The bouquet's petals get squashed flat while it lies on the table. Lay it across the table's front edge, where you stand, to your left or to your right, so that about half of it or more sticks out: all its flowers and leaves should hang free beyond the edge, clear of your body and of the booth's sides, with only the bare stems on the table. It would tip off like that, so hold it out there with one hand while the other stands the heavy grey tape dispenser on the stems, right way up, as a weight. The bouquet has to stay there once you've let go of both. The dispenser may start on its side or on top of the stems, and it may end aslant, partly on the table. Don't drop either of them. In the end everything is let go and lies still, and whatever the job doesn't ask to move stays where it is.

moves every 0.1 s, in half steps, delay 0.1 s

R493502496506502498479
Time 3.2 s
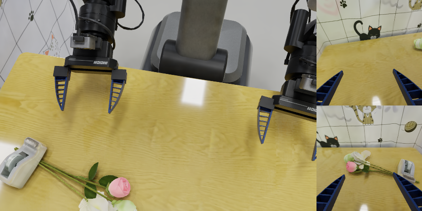C559 R459646332494528404400502507102e467595461 L569649311466528410407501536102e606601432

R486504493509502496479
R479506483517500494488e345468453
R465512476526506489500
R457508468531504492500
R458506465532504490500
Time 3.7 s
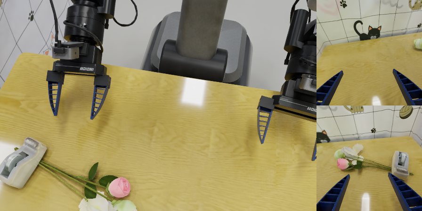C559 R451650330490544411401508515082e440589451 L569649311466528410407501536102e606601432

R452506465530504490500
R449504464530506490500
R444508467532508490500
R441506464531508492500
R439508464531508492500
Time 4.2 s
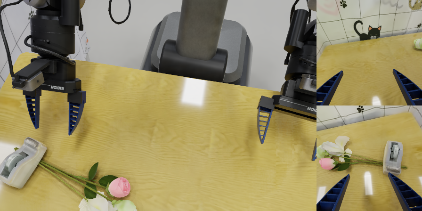C559 R439654324492571430404515526082e418575428 L569649311466528410407501536102e606601432

R439508464532508490500
R439506464530510490500
R444502467525510493500
R461502475519506495500
R468504479515506494500
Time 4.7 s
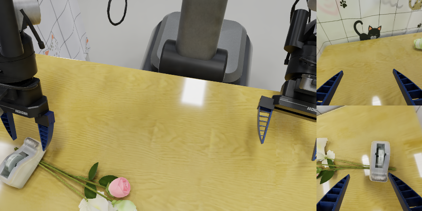C559 R426657318495588452408515537082e413565409 L569649311466528410407501536102e606601432

R475506484513504495500
R478504487512504497500
R483504490510504497500
R487504491507504496500
R490504494507502496500
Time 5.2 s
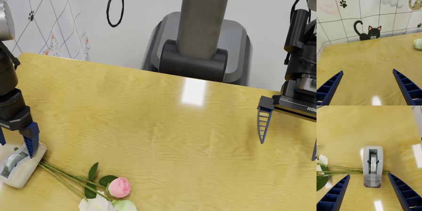C559 R421658315498593462410515541082e415565401 L569649311466528410407501536102e606601432

R492504494506502498500
R492502494506502498500
R493504496505502497500
R490504494505502497500
R495502497
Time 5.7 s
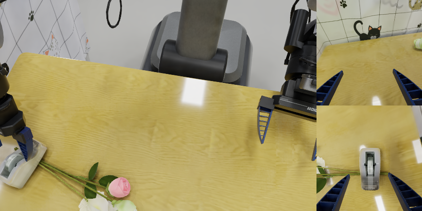C559 R418659314499595467411514544082e416566397 L569649311466528410407501536102e606601432

R499498496
hold
hold
R501512498501500502500
R500524494501502504500
R502534493503502505500
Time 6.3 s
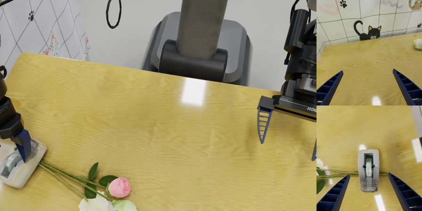C559 R417661313499595468411513544082e418567395 L569649311466528410407501536102e606601432

R502536493503502505500
R502532493
R501526496501502504500
R499520496
R503512497
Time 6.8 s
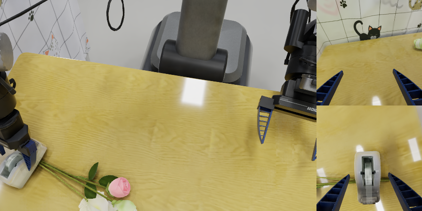C559 R417668312494595470412509546082e421572392 L569649311466528410407501536102e606601432

R499510498
R499510498501500502500
R499512498
R501512498
R501512498501500502500
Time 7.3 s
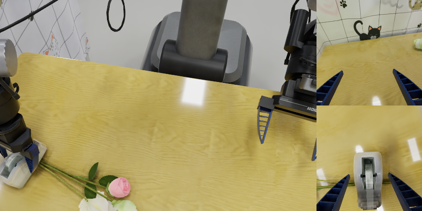C559 R417671311494595470412509547082e423573391 L569649311466528410407501536102e606601432

R501510498
R502504499
hold
hold
hold
R500500500501500502460
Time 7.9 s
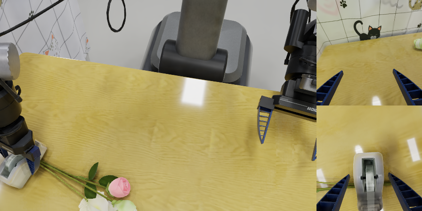C559 R418672311493595471412508547082e424574390 L569649311466528410407501536102e606601432

R500500500501500502460
R500500500502500499460
R500500500500500500460
R499500498500500500460
R502500499500500500460
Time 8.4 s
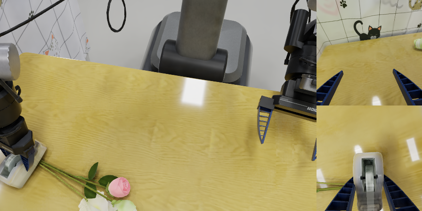C559 R417672311492595471412507547049e424574390 L569649311466528410407501536102e606601432

R500500500500500500460
hold
hold
hold
hold
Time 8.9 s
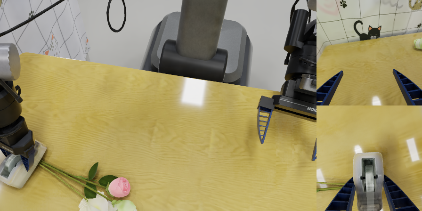C559 R417672311492595471412507547049e423574390 L569649311466528410407501536102e606601432

R502488501
R505474503
R520452513499506502490
R533436524497510505490
R555450529497506505490
R561468530497504505490
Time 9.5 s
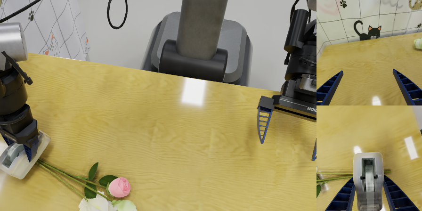C559 R422663315488595471415505552049e419570394 L569649311466528410407501536102e606601432

R564480531497504503490
R563488529497504503490
R567496528499502502490
R575500526501502502490
R577500526499502502490
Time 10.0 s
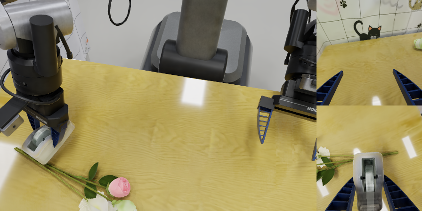C559 R437659322483594470417503556049e419571397 L569649311466528410407501536102e606601432

R576500524499502502490
R577500526498502501490
R549500514
R550502510500502500490
R558502508501506504490
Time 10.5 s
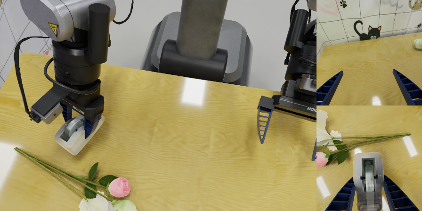C559 R453659327480593469419502558049e424578395 L569649311466528410407501536102e606601432

R582502506
R580502496498500501490
R576504491496502501490
R578506490498502501490
R576506489499502502490
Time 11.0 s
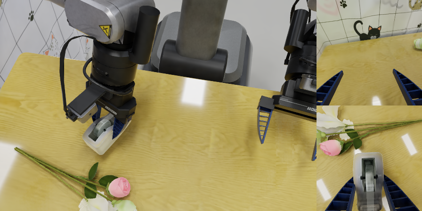C559 R470660327478592469421501561049e435586388 L569649311466528410407501536102e606601432

R575504485499504502490
R577506484
R547504490e533498469
R545506488e535494468
R551508481499502504490
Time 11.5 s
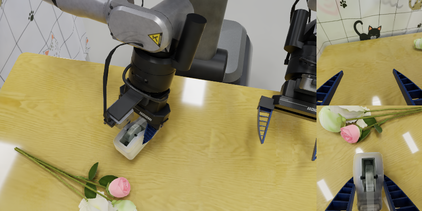C559 R486662325476592469422501563049e449591380 L569649311466528410407501536102e606601432

R571510480
R573516477
R562518476498502501490
R552516478
R534510487e533486475
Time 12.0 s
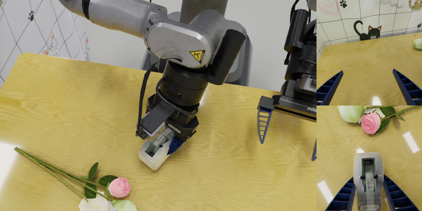C559 R502666320475592469423500564049e463592373 L569649311466528410407501536102e606601432

R524512488e525484477
R517514487
R518516491
R515512494
R507510494e511488487
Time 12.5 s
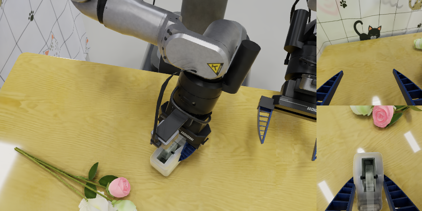C559 R507670318475592469423500564049e469590370 L569649311466528410407501536102e606601432

R501512498e505488486
R497510497
R495510497
R498508499
R500508500
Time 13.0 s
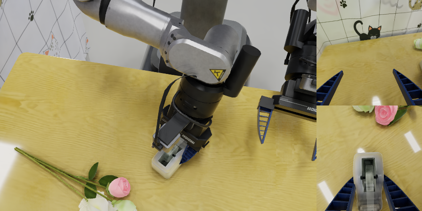C559 R508673317475592469423500564049e470589369 L569649311466528410407501536102e606601432

R502510499
R500508500e504492493
Re502492491
hold
hold
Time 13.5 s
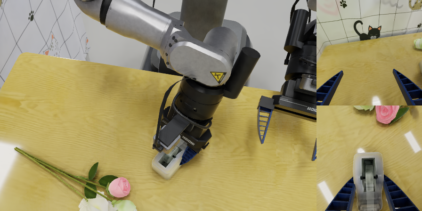C559 R508674317475592469423501564049e471589368 L569649311466528410407501536102e606601432

hold
R500500500500502500518 L500500500500500500484
R500500500500502500518 L500500500500500500484
R500500500501500502516 L500500500500500500490
hold
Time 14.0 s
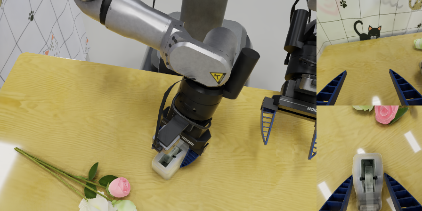C559 R508674317474591469424500564064e471588368 L569649311466528410407501536087e606601432

hold
hold
hold
R500496500
R500494500
R500472500
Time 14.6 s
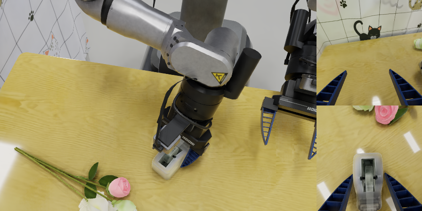C559 R508674317474591469423500564065e471588368 L569649311466528410407501536087e606601432

R498450499
R488436493500490500500
R477436491502480501500
R462448489503472503500e442458482
R455460487503466505500e436454485
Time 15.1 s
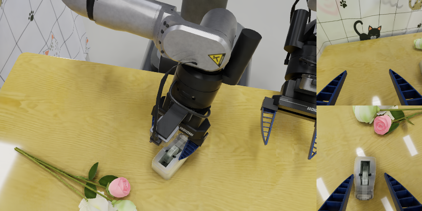C559 R505662317476592469417497556065e464583365 L569649311466528410407501536087e606601432

R447468487502464508500
R449472488503464505500
R449482493503464505500 L496500501
R446488491504464507500 L492502502502502499500
R447496495506464507500 L474504505507504496500e553492474
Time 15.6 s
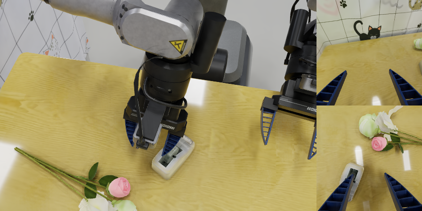C559 R493655315482592465404491526065e448574365 L568649311466529410407501536087e608601431

R447498493503464505500 L458506507511508493500
R445500496504466507500 L435506513514512492500
R446500498506466507500 L427508515516514492500
R447498493506464507500 L422506516516516492500
R444498492504464507500 L423506516516514492500
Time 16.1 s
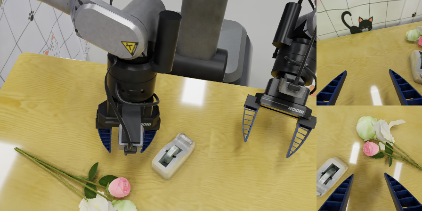C559 R480655314489593465401485492065e436567369 L557652314463542417409503542087e623599417

R445498494503466505500 L425506513516512492500
R445498496505466505500 L425506513516514492500
R445500494504466507500 L427506513516514492500
R446500489504466507500e474484521 L427504513516512492500
R448502491506464507500 L427504513516512492500
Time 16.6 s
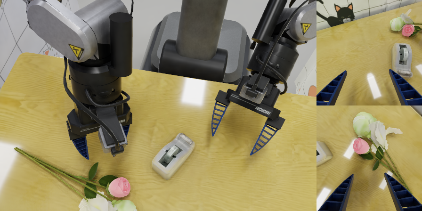C559 R468655312495594467411481458065e428560374 L540655318459558429414503552087e624603399

R448504489504466507500 L424504511514512492500
R448506489504468507500 L426506511514512492500
R452506490505468505500 L431506512516512492500
R466500490503482503500 L456502505509508496500
R468500490501484504500 L464500503507506496500
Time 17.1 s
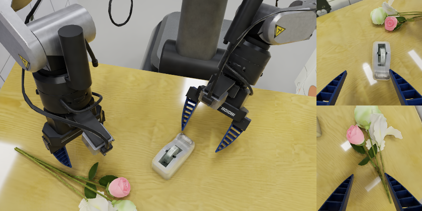C559 R457657310500596471429479433065e424556377 L523657321458570443420501560087e613608386

R473502492503478503500 L465508509509506494500
R465504493502482506500 L460500506507506496500
R478500493501490504500 L476502504505504497500
R483502496502488501500 L486500502
R480500493501486502500 L488502501504502499500
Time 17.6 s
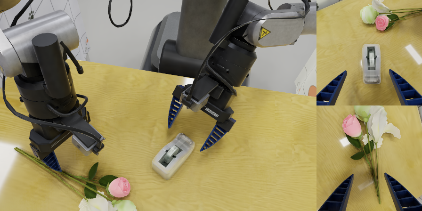C559 R451657309502596473441479422065e424555378 L516658322458575449422500563087e606609380

R478502493501488504500 L488502503
R483502496501490502500 L492500500
R487500497501492502500 L494500500501502498500
R491500498 L496500499
R489502499502494501500 L496500499
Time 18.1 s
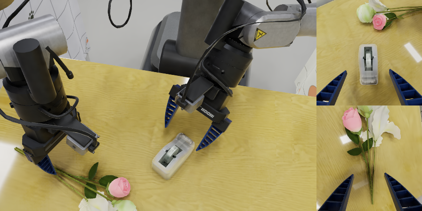C559 R448658308503596474449479416065e423555378 L514658323459577451423500564087e604610379

R489502497502492501500
R486500495501492502500
R493500498
hold
hold
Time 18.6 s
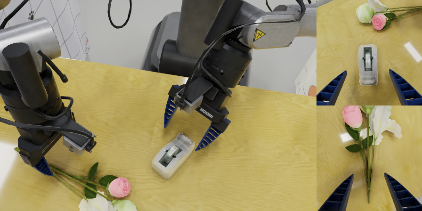C559 R446658307503597475454479413065e424555377 L513659323459577451423500564087e603610379

hold
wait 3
R499510498500500500481 L497508497500500500493
R500522494500500500481 L494516491500500500493
R504542491498500501488 L488534485
R505550488 L485540483
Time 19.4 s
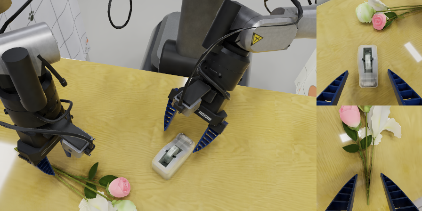C559 R445660306503597474454478414048e425556377 L512661322459577451424500564081e602610378

R503540497 L493532487
R503532495 L493524489
R502530493 L491524488
R505530495500498500500 L491522490
R503524497 L494518491
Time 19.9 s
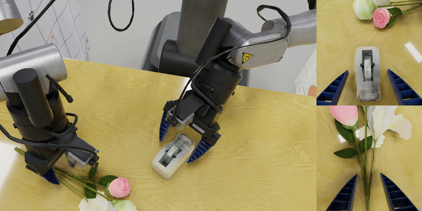C559 R445669304503596473455477414047e428562375 L510669318459577451424500565080e599610378

R503520497 L494514493
R504512499 L497508497
R504510499 L497506497
R504510499498500501500 L497508497
R504512499 L497508497
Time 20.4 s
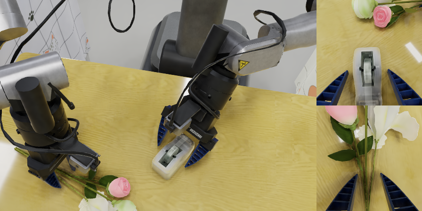C559 R445673303502596473455477414047e430565374 L509672317459577451424500565080e597611377

R506514500 L497508497e498496486
R506512498 L497508497e500496485
R504510499 L499506496
R502506501
R504502501
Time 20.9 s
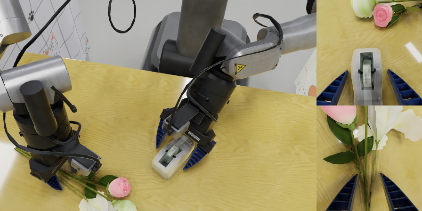C559 R445675302502596472455476414047e432566373 L508673316459577451424500565080e597610375

R504502501
R504500501
R504500501
hold
R502500501500500500460 L500500500500498500460
R502500501500500500460 L500500500500498500460
R500500500501500502466 L500500500500500500460
R498500501501500502471 L502502499500500500460
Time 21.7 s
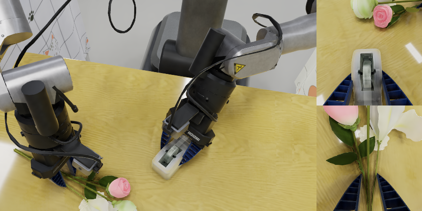C559 R446675302502596473455476414029e432567373 L508673316459577451423500564049e597610375

R500500500500500500471 L502502499500500500460
R500500500500500500471 L500500500500500500460
hold
L502500499
L502500501
L501500502
R499488502
R501476502500504500490
R502458508500514500490
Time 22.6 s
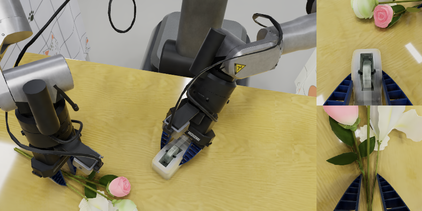C559 R446674303502596473454477414029e431566374 L508673316458577451423500564049e597610375

R506448515502520499490
R510452522502528499490
R512458524499534498490
R516468529499536498490
R514474529501536498490
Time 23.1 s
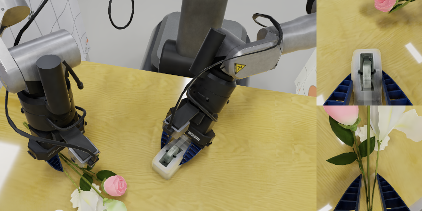C559 R447664309495597475433478429029e427560375 L508673316459577451423500564049e597610375

R516484529501536498490 Le503496489
R513490528501536498490 Le503494487
R514494531501536498490
R510496532501538498490e497514511
R512496532501538498490e497518511
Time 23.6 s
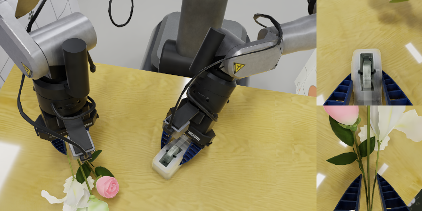C559 R450661317489597479412481456029e425559377 L508673316459577451423500564049e597610374

R514498531501538498490
R519498532501536498490
R516498531501536498490
R516496531501536496490
R514496531501536496490
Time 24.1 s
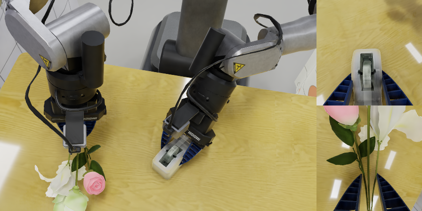C559 R453661326484598486402483489029e425562378 L508673316459577451423500564049e597610374

R512498532501536498490
R512498532501538498490
R515498533499538498490
R517498533499538496490
R515500533499536496490
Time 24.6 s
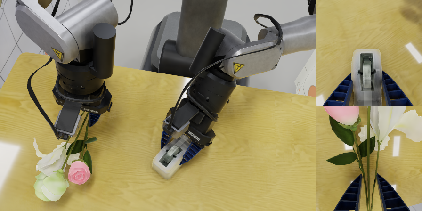C559 R455660334482598492404485524029e425564380 L508673316459577451423500564049e597610374

R512500532499536496490 Le503496489
R511500534499538498490e496520517 Le503496489
R512498532499538498490e496522517
R517500533501538496490
R515500533499538496490
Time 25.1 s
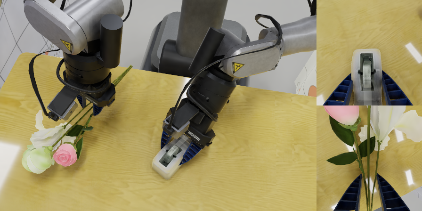C559 R458660343482598498418487556029e424567383 L508673316459577451423500564049e598609372

R515500533499538496490
R513500534499536496490
R510500532499538496490
R511500534499538498490
R511500536498538499490
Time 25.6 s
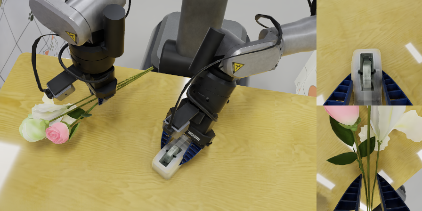C559 R462661351485599502443489581029e423570387 L508673316459577451423500564049e598609372

R513500536498536499490
R512502538499536498490
R511502536498538499490
R511502536498538499490
R512500538498538499490
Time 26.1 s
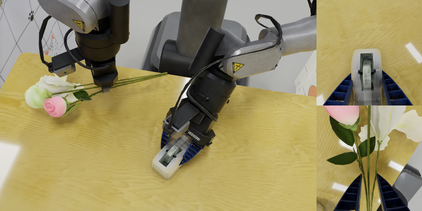C559 R465661361488599505474492596029e421573393 L508673316459577451423500564049e598609372

R511500536498538499490
R511502536498538499490
R511502536498538499490
R512502538499536498490
R514504538498536499490 L500498500
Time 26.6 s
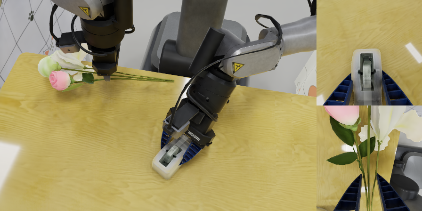C559 R468662370491599507510494599029e420575400 L508673316459577451423500564049e598609372

R512506538498538499490
R512506540498538499490 L501482502
R512506538498538501490 L499466502500502500490
R514506540498538501490 L490450511499512502490
R516508539498538499490 L486442518497520505490
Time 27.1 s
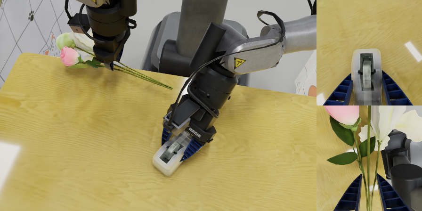C559 R471663379493600507544497590029e420578408 L508670318458578453425499566049e599608371

R516508539498538499490 L485454531495528505490
R516508539498538501490 L483466537495534505490
R516508537500538500490 L483480539495536505490
R516508537499538498490 L482486536495538505490
R512512532498538501490 L485492537495538505490
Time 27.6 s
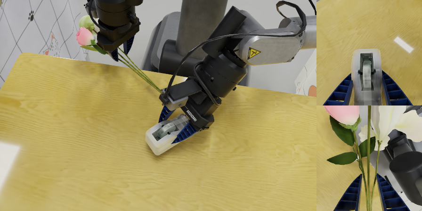C559 R474665388495600507573499569029e422583417 L505663328444575465446498584049e607604366

R512516530498538501490 L484490535495538505490
R511518526500536500490 L484490535495538505490
R510518522500532500490 L485492529495534505490
R505514513498524501490 L490494517497524505490
R505510513500518500490 L491494515497518503490
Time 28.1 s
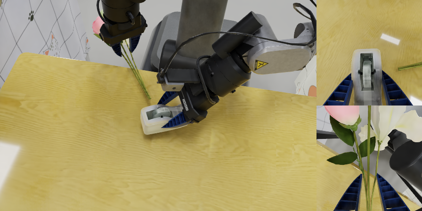C559 R476669394496600506590501543029e425586425 L501662338432572484475498597049e612597359

R504508509500516500490e504502507 L491492513497516503490
R504508507500514500490 L491492513497514503490
R502508508500512500490 L493494506497512503490
R500506506498510501490 L493494506499510502490
R501504504500508500490 L494494502499508502490
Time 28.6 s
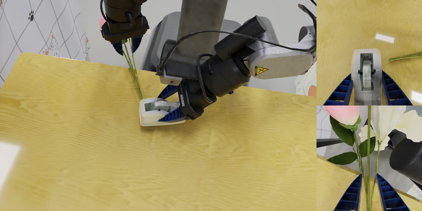C559 R477671396497600506595501531029e426587428 L500662342430571492487499599049e612593354

R503504505500508500490 L493492504497508503490
R503504503500508500490 L493494504497508503490
R502506506500508500490 L493494506499510502490
R501504502 L494494502499506502490
L495494495
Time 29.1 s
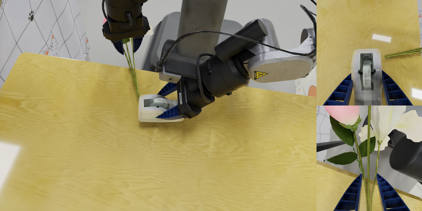C559 R478672397497600506597501525029e426587430 L499662344429570497494499600049e611591352

L495494497
L497494497
L497494497
L496494499
L496494499
L498496499
hold
